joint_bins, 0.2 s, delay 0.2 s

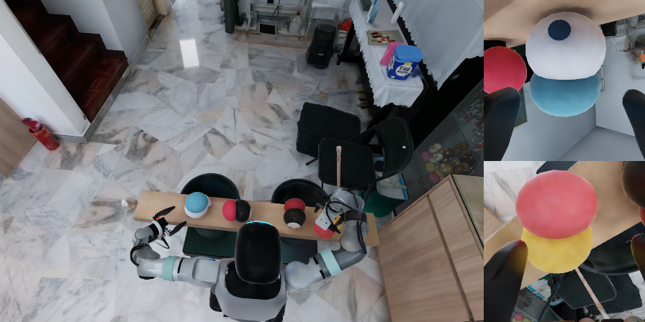R joints -111 -85 113 31 13 -64 76, 258 -288 936, 4 -2 -100, 58 82 0, 75. L joints -8 86 -55 35 89 46 66, 239 308 874, 70 -62 -35, 69 72 10, 75. Camera -145 27 1869, 57 3 -82, 7 -100 1

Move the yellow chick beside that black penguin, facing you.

131 129 129 135 131 124 129 255 128 128 128 128 128 128 128 255
